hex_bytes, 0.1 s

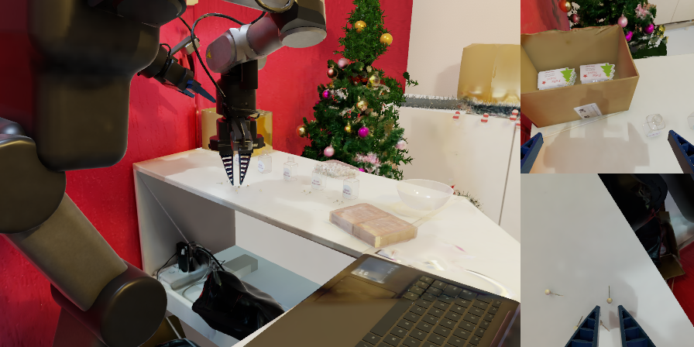R -56 352 1040, 0 100 0, -98 0 -21, 15. L -161 199 1275, 64 58 51, 62 0 -78, 101. Camera 383, 0 31 95, 100 0 0

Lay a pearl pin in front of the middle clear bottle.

7FE8008358007FA82FDA0800800800800800800000
